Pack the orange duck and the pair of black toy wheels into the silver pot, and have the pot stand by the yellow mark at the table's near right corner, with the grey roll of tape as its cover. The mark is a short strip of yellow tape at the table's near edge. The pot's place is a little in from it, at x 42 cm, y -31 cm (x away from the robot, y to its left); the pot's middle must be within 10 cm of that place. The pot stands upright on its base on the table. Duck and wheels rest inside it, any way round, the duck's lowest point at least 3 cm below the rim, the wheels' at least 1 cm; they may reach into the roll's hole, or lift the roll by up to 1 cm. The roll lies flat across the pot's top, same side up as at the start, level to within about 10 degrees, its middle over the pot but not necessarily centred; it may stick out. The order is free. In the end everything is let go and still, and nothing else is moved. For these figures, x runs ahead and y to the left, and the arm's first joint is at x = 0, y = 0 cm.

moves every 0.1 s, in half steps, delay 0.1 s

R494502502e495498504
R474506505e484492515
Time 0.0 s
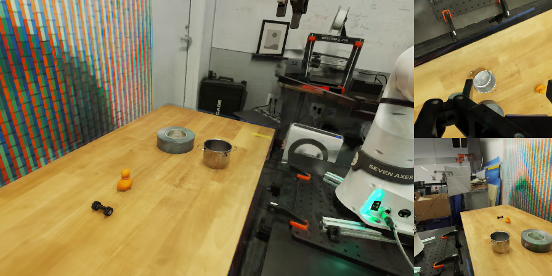C526 R554500423495596473434477429083e646437361

R443514510502498499500e464482532
R402524516503496498500e438472554
R361534514505496496500e406464572
R323548510505496494500e372462585
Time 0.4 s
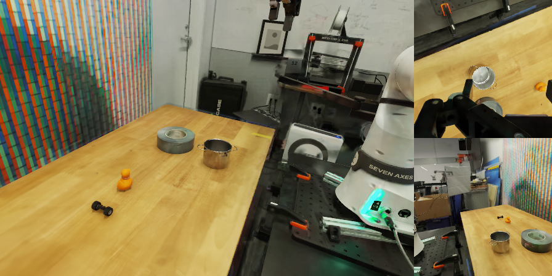C526 R548502424495597475435478427083e642436365

R291566501507494492500e340464589
R266586487508494491500e309474585
R249610467508492491500e283490574
R313584472507496492500e330500549
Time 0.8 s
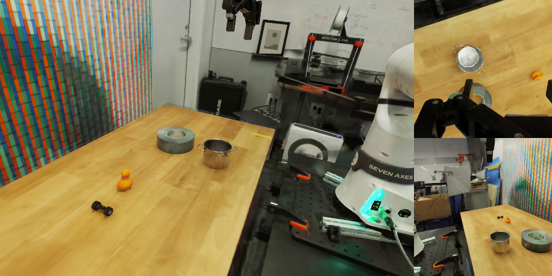C526 R520513422498598479438482424083e625431375

R311600456508494494500e322516535
R302618435510492497500e316534517
R282646401512490499500e298554500
R333616420509494498500e342548495
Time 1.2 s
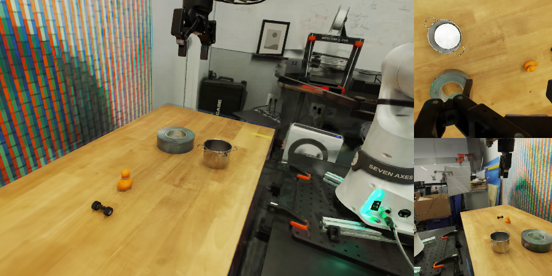C526 R493530414501599485442488420083e600433380

R336638400510492497500e333564477
R342650388513492500500e337580459
R343670365514490502500e337598442
R382630395511492502500e376580450
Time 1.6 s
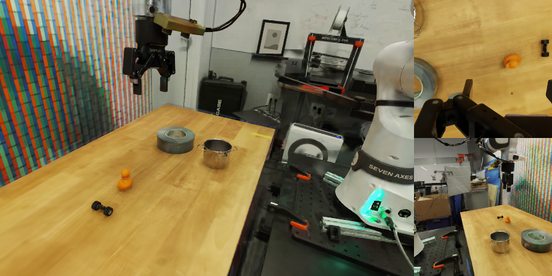C526 R470552396503599490447493416083e577441377

R395640389511492502500e384590441
R407638392511492504500e398594436
R417640385511492504500e409598431
R430636385511492504500e420596430
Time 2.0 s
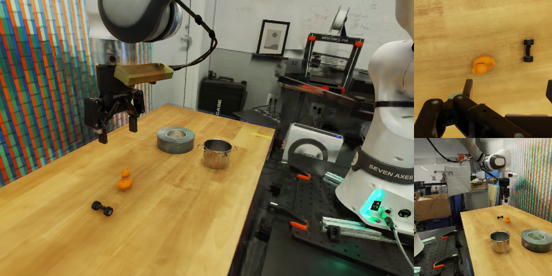C526 R457574377503600496453497412083e561453369

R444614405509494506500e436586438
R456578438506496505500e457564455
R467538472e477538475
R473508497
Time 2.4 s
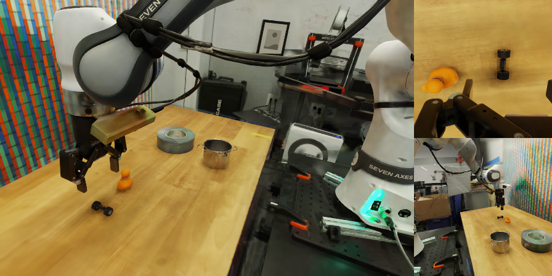C526 R452592362502600500457501409083e552464360

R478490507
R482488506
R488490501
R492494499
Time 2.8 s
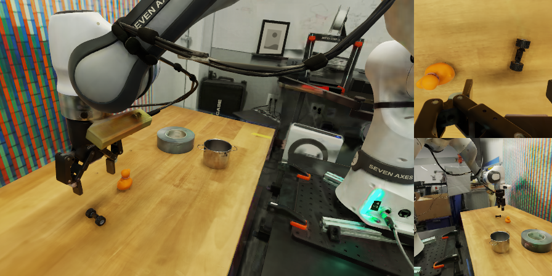C526 R450593362500600501457501410083e551465359

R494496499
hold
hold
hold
